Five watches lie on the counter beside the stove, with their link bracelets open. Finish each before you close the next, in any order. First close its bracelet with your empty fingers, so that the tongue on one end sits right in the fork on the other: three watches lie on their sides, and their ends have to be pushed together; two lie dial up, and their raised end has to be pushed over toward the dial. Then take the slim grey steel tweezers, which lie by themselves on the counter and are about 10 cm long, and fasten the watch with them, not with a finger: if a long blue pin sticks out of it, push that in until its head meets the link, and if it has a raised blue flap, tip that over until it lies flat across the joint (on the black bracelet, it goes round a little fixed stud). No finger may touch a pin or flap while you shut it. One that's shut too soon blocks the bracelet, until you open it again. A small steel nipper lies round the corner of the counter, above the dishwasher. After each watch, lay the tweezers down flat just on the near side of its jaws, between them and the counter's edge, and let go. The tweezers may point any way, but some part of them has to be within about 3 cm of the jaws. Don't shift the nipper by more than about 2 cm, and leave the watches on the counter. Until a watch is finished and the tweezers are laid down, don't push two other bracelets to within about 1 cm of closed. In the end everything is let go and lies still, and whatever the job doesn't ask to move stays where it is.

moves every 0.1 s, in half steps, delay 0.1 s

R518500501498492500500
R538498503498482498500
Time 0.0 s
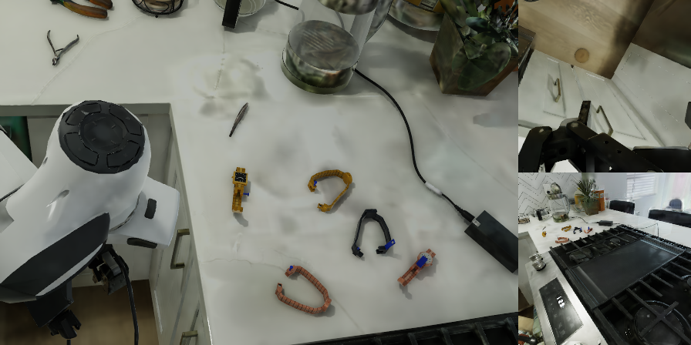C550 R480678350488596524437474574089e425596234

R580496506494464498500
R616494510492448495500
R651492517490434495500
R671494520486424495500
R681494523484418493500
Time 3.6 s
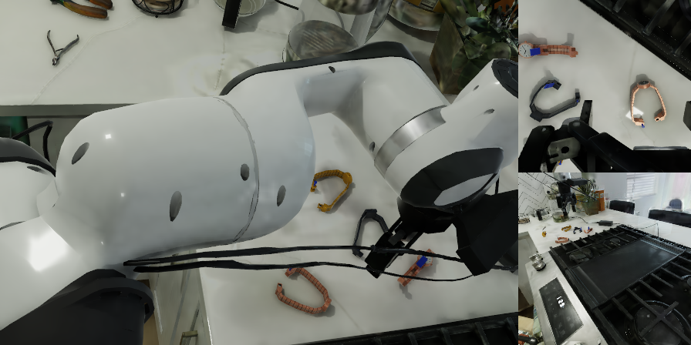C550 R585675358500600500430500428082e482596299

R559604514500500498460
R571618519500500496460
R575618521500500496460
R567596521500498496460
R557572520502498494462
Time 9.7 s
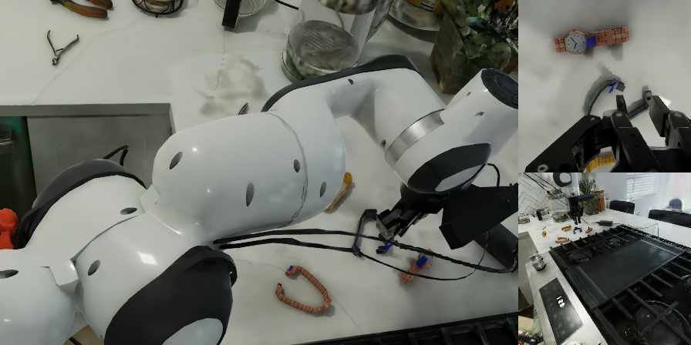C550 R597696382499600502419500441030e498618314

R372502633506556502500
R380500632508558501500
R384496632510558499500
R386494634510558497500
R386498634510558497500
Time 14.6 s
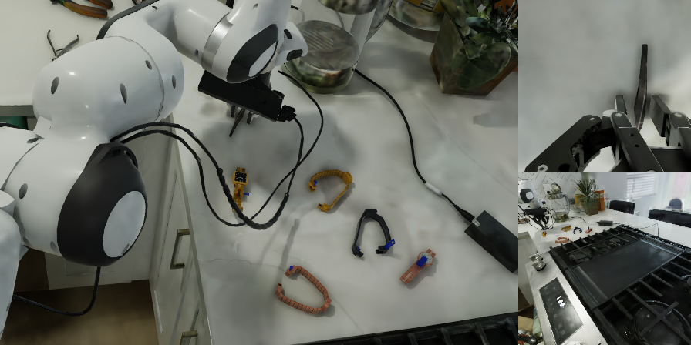C550 R536713451507599512406502535030e474630338

R492502493
R494502494
R498502496
hold
hold
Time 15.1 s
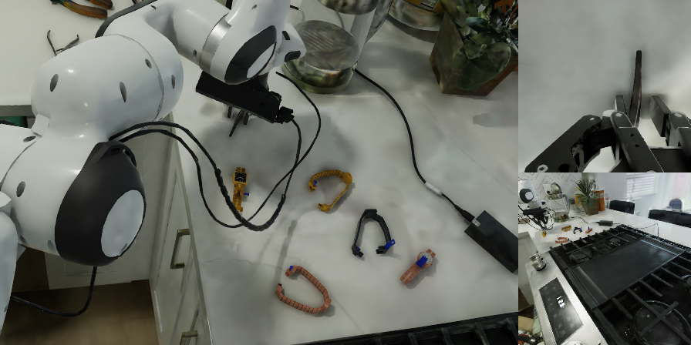C550 R535713450506599512406501534030e473628338

hold
hold
R502500500500500500470
R502500500500502500470
R502500500500502500473
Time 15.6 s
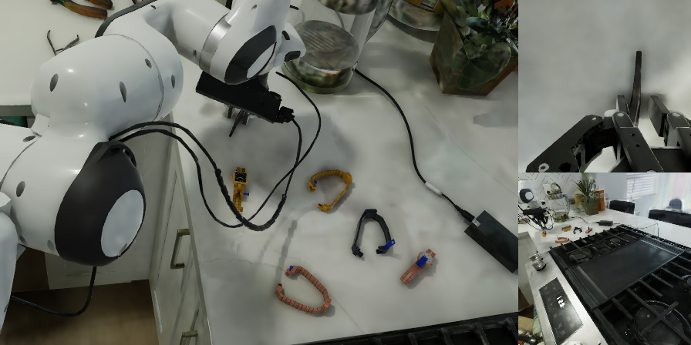C550 R535713450505599512406501533023e473628338

R504500500500502500483
R504476500500502500491
R504454500500502500491
R513410493500502500491
R519370485
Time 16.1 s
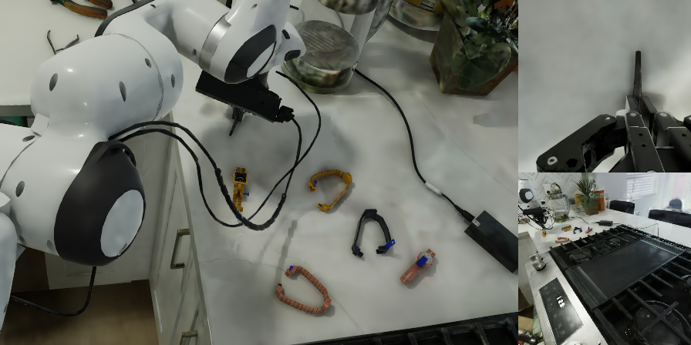C550 R535711450505599513406501533009e473627337

R555376454502526502491
R592398426506548502491
R621440400508566505491
R628472387510574507491
R628488387514578507491
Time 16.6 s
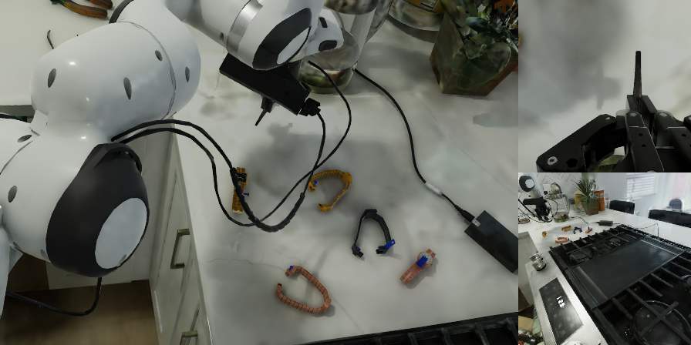C550 R548695441508599515414499551009e476619331

R626492393518578505491
R622490396518578503491
R620486398520578501491
R622484398518578499491
R621482400518578497491
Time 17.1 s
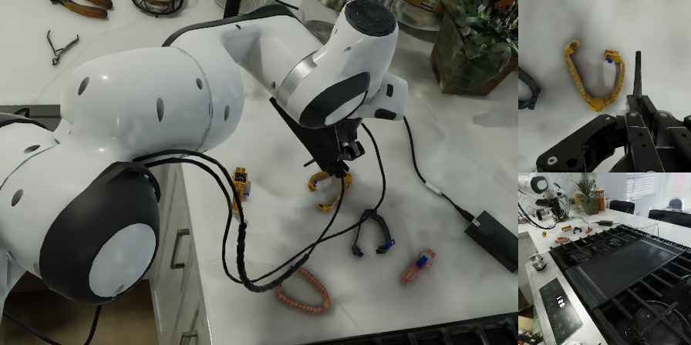C550 R575696419514597518446493584009e480613324

R625482403518578495491
R627482405519576493491
R629484405519576493491
R631484407519576491491
R633490411517576489491
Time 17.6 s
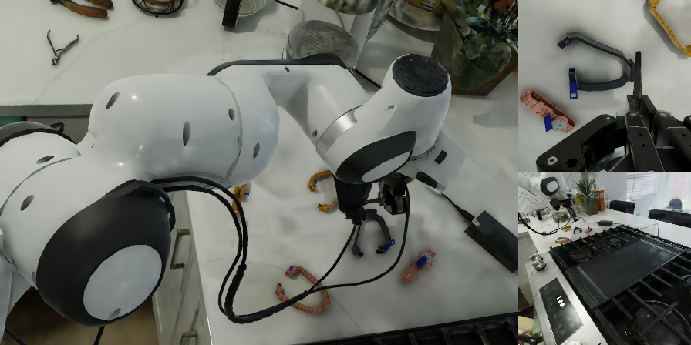C550 R596695399525595517484487598009e483612321

R636496416515574487491
R627502431511566487491
R620504445509560487491
R601500467507548486491
R587496484507538488491
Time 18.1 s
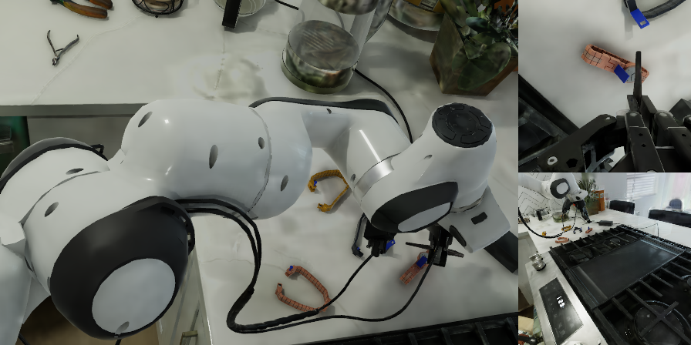C550 R619696376536593509529480594009e489615320

R562492506505524490491
R545488519505514492491
R532486526504508494491
R526484528504506494491
R524484526502506494491
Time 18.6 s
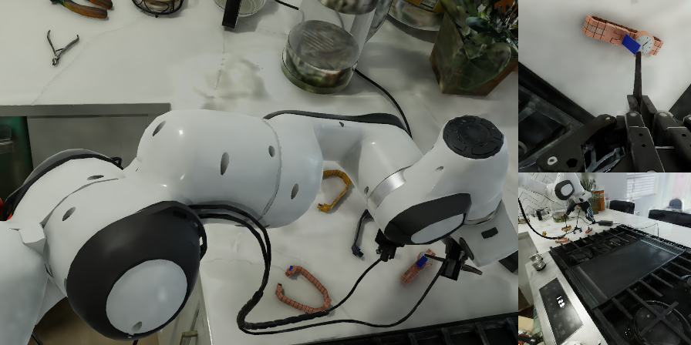C550 R625698372539592506538478590009e492618321

R522486524502504494491
R520486524
R517486521
R511484517
R505484512
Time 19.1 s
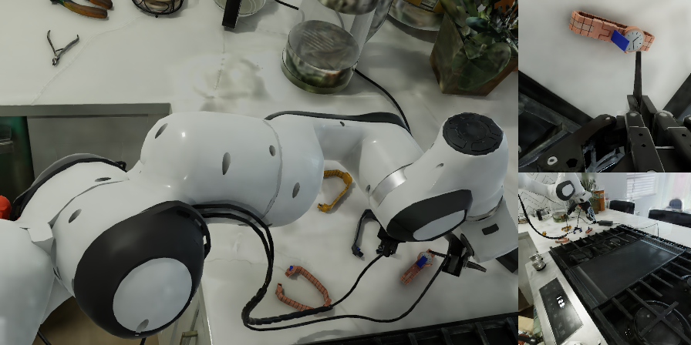C550 R628698375541591506540476589009e493621322

R500488506
R496494500
R494498496
R494502496
R494502498
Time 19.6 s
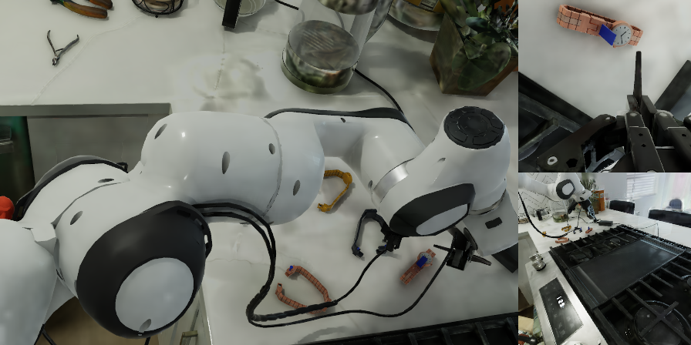C550 R629696376542590506539475589009e493622322

R494500498
R494500500
R496498500
R496498500
R496498500
R496498500
R496498500
R496498500
R496498500
R496498500
R494514500
R492530497
R488538495
R488542493
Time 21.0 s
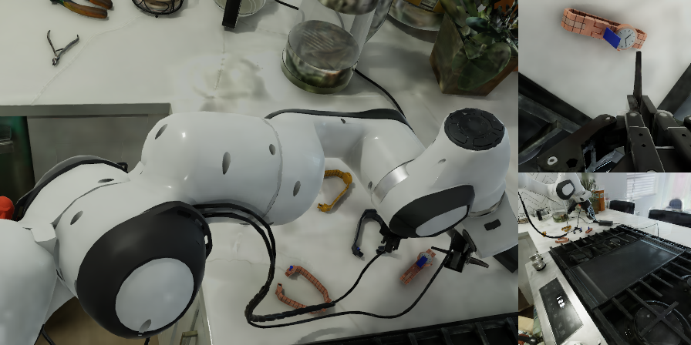C550 R628697375541591506540476589009e493622322

R489532491
R489520489
R487510487
R483504487
R481500485
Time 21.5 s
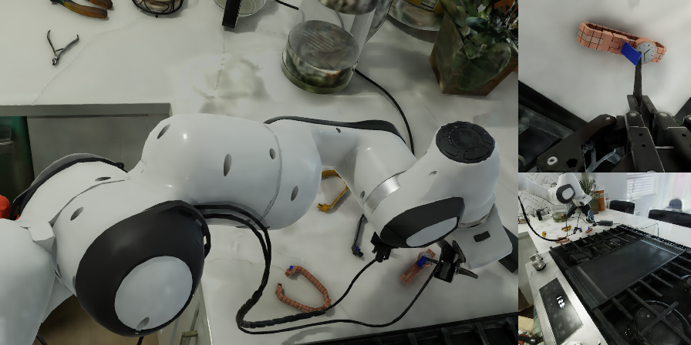C550 R626702373540592505541478588009e493621323

R481500483
R487500485
R491500487
R497498492
R498498494
